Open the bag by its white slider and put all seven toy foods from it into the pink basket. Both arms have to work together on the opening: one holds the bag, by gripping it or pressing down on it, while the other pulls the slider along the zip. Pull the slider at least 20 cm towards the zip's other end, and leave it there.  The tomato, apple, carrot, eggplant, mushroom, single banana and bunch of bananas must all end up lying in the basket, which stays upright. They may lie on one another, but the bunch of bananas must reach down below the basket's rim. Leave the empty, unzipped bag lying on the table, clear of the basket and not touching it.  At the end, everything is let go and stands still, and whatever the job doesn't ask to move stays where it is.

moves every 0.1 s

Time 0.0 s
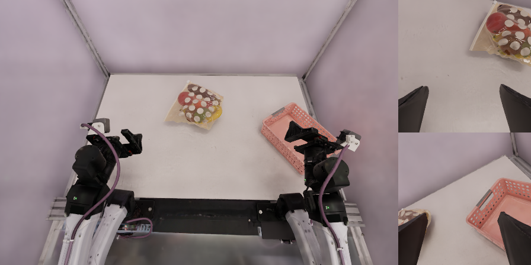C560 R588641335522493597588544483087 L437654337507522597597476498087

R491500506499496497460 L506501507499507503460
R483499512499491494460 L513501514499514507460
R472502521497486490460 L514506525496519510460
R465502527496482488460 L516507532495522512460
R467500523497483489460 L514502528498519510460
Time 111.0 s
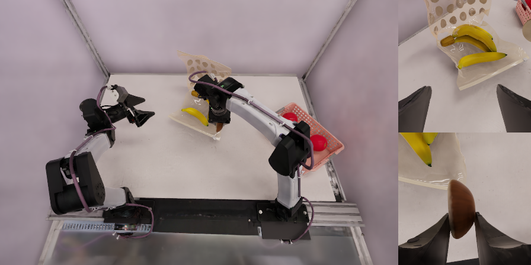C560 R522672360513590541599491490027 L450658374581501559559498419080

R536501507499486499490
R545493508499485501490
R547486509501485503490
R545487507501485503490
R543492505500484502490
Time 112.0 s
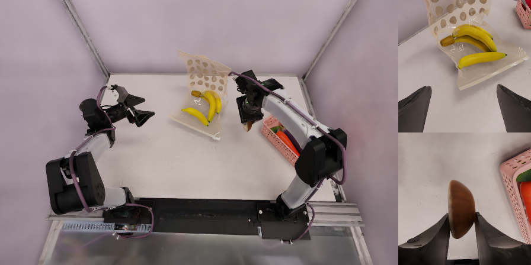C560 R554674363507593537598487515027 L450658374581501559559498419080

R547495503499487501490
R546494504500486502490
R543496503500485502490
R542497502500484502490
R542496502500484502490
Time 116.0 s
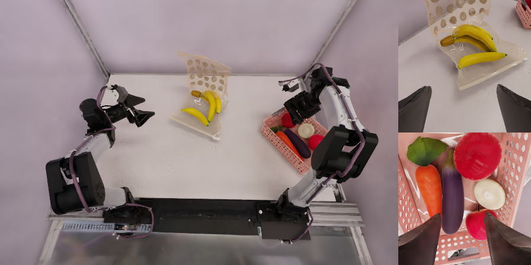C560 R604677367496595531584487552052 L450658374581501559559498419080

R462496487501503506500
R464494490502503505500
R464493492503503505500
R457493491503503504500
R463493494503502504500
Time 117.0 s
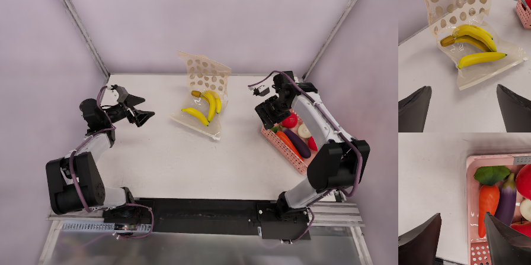C560 R574676362491594531583490555052 L450658374581501559559498419080

R465494494503503505500
R458494492503502505500
R464494494503501505500
R465493494503502505500
R465493494503503505500
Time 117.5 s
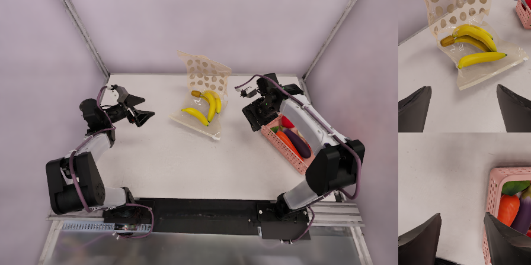C560 R561675359488594532583491555052 L450658374581501559559498419080

R458493493503502505500
R464493494503501505500
R464493498504502505500
R463493501504502505500
R456492502504501505500
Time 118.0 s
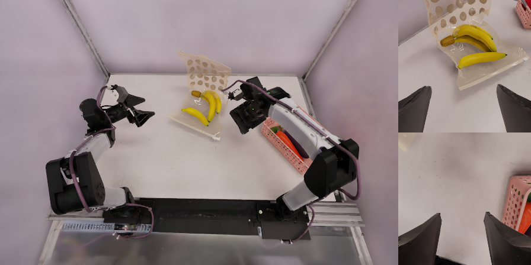C560 R547675356486593534582491557052 L450658374581501559559498419080

R461493503503500505500
R460495510504500506500
R461497514504501506500
R454498518504499506500
R459497515504499506500
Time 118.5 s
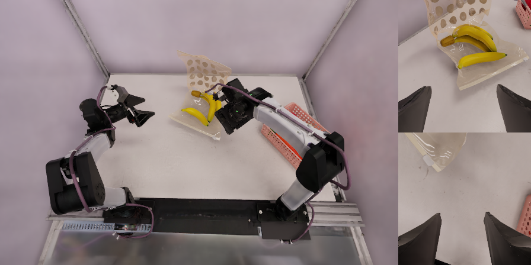C560 R532676357482592535580493560052 L450658374581501559559498419080

R461500520504498507500
R464502526504498507500
R459504533505497508500
R465503527504497507500
R467506528504496508500
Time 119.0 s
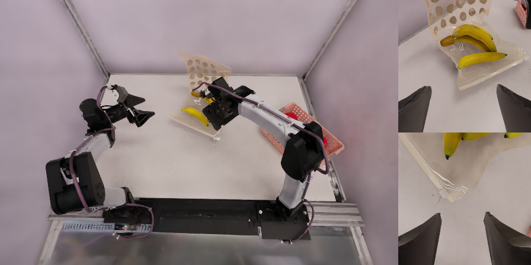C560 R522680364479591536578493562052 L450658374581501559559498419080

R470505532504496508500
R469506538504496508500
R474505532503496507500
R478505527502496506500
R483502524502496506500
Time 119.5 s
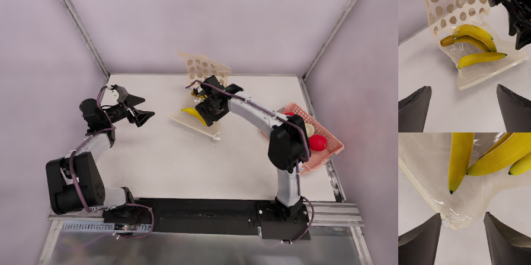C560 R514685373476590537577494564052 L450658374581501559559498419080

R484500525503497506500
R486501523502497506500
R489500520502498505500
R490498519502498505500
R491497518502498505500
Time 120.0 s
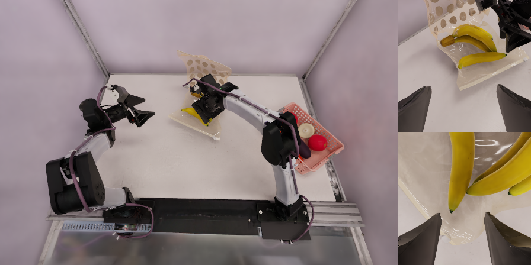C560 R510688378474589538576495564052 L450658374581501559559498419080

R492497517502498505500
R492498517502498505500
R493499516501498505500
R494497514501498505500
R495495512501498505500
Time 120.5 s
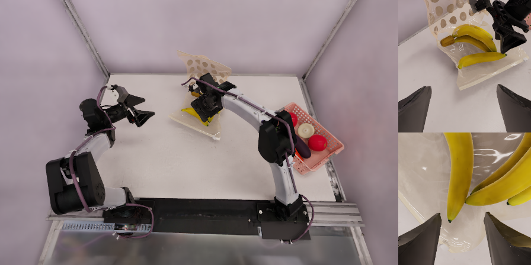C560 R509689381474589538576495565052 L450658374581501559559498419080

R496494510501498505500
R496494509502498505500
R496494509502498504500
R496494509502498504500
R497495508501498504500
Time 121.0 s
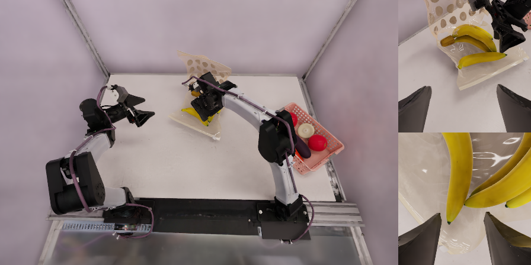C560 R509689382472588538576496565052 L450658374581501559559498419080

R497496506501499503500
R498499503
R498501500
R499501499
hold
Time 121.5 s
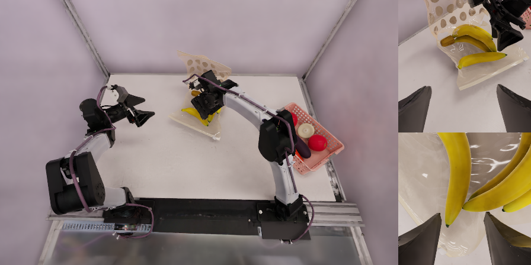C560 R508688383469587539575498566052 L450658374581501559559498419080

hold
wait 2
R495506504500501500500
R490513508501502501500
R484524514500503501500
R482534516499505501500
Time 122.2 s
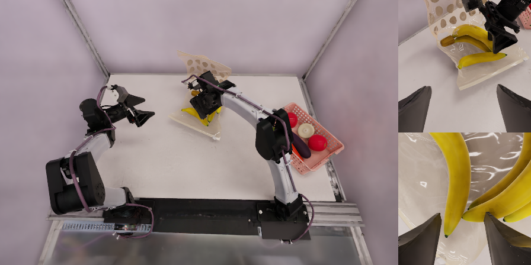C560 R507691386469587539575497566052 L450658374581501559559498419080

R482535517499505501500
R484542514498504500500
R490541509497503499500
R490530509
R493516506
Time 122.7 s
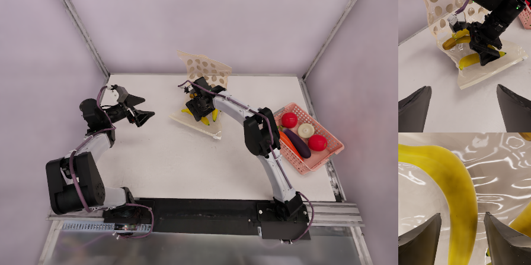C560 R501704392469587539576499564052 L450658374581501559559498419080

R496508503
R500508498498503499460
R502508495497503498460
R503499492497503497460
R504490489496503496468
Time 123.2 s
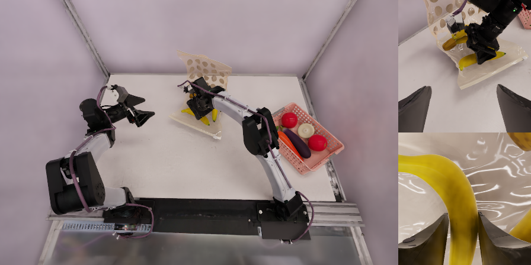C560 R500705393469587539577499564033 L450658374581501559559498419080

R504476487495503496468
R502465486496503497468
R506460478495504497490
R512460468493506495490
R522460454491508494490
